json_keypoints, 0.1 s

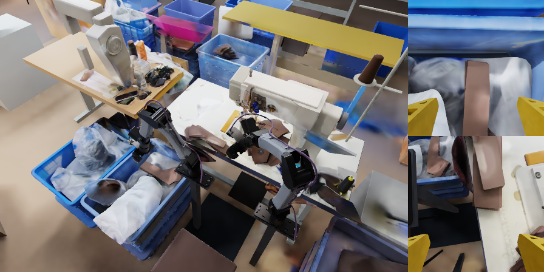R 177 100 125, 8 55 -83, 99 -14 0, 87. L 1 626 -123, -1 32 -95, 100 0 -1, 81. Camera -572 -204 1144, 54 36 -76, 55 -84 0
{"right": {"points": [167.4, 33.3, 225.0, 123.7, 107.2, 125.5, 229.9, 92.1, 125.4]}, "left": {"points": [2.0, 588.2, -9.0, 51.4, 626.5, -123.2, -49.6, 626.4, -122.2]}}

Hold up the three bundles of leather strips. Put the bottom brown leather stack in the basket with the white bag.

{"right": {"points": [167.4, 33.3, 225.0, 123.1, 107.3, 125.5, 230.4, 92.0, 125.4]}, "left": {"points": [2.6, 571.2, 29.5, 52.3, 602.2, -86.9, -49.5, 601.9, -85.9]}}
